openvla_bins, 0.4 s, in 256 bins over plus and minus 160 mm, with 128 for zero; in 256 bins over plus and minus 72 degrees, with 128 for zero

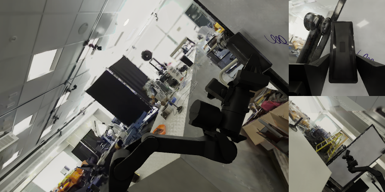R 283 -88 431, 36 -93 8, -29 -19 -94, 44. Camera 342, -76 -65 -7

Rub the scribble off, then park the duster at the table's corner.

144 123 109 124 139 110 0
